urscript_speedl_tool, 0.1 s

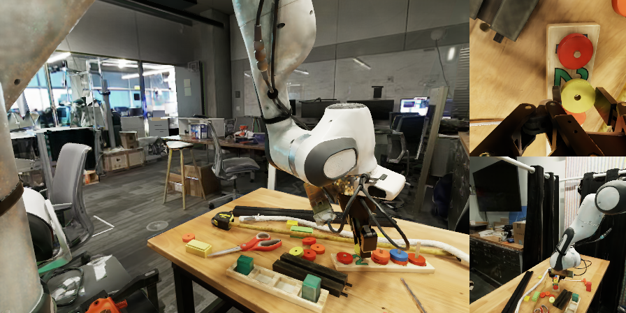R 290 338 547, 22 96 15, 9 -18 98, 36. Camera 387, 0 20 98, 100 2 0

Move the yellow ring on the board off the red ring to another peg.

speedl(in_tool([0.003, -0.002, 0.010, 0.00, 0.00, 0.00]), a=5)
rq_move(254)
